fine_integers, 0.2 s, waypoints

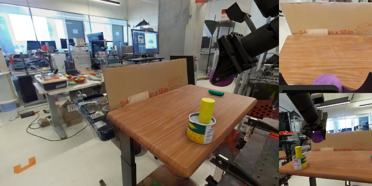R 430 10 144, 82 5 -57, 7 -100 0, 52. Camera 260 439 240, 75 -57 -33, -61 -80 -1
43017,1024,14434,-27593,-930,-14415,5245

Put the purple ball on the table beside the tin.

41995,-1969,8434,-28266,-784,-13316,1175
